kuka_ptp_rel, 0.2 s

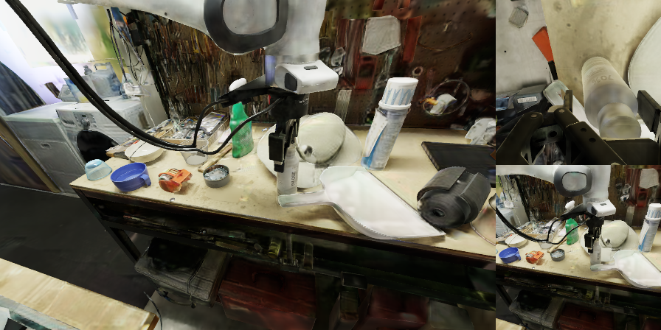R joints -21 37 -41 -83 26 110 33, 434 -547 134, 0 3 -100, 98 -18 -1, 65. Camera 66 -585 378, 78 27 -56, 28 -96 -8

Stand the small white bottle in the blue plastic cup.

PTP_REL {A1 0.26, A2 -0.20, A3 -0.12, A4 -0.39, A5 -0.03, A6 0.39, A7 -0.07}
GRIP(24.2)
